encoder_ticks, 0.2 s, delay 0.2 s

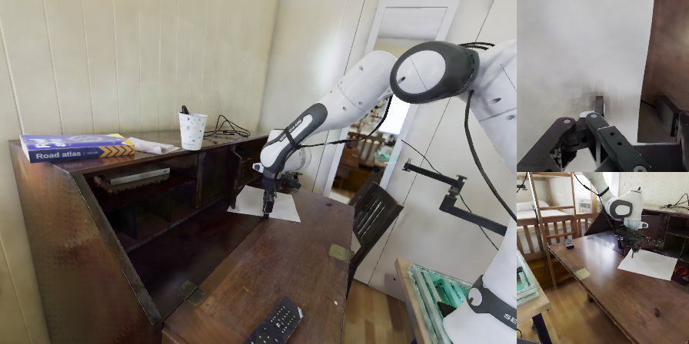R joints -13 41 -10 -103 13 144 -55, 594 -249 11, -1 1 -100, -43 90 2, 55. Camera 386 491 447, 32 -89 -33, -91 -39 17
1897,2519,1934,879,2190,3682,1421,55

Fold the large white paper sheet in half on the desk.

1903,2526,1931,879,2186,3697,1437,55
